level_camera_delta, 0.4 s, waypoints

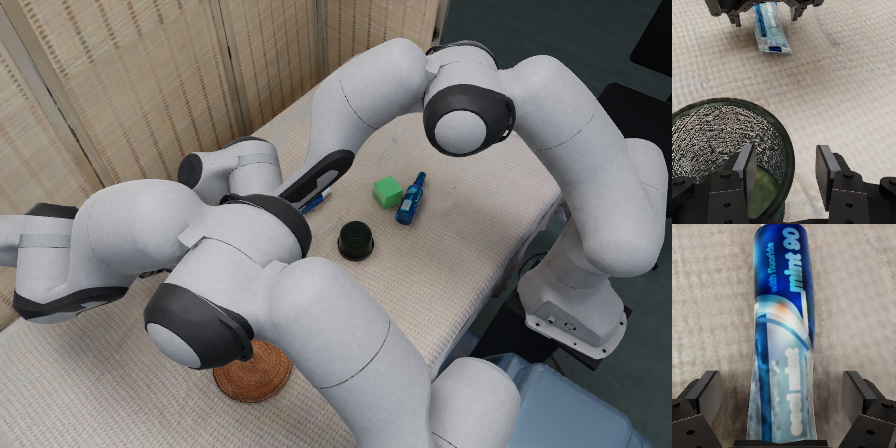R -120 963 683, 42 85 32, 61 0 -79, 70. L -333 885 539, 66 67 35, 47 0 -88, 36. Camera 986, 0 83 56, 100 -1 0

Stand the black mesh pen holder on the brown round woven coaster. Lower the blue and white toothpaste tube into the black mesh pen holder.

R502499499500500500501 L501499499500500500499
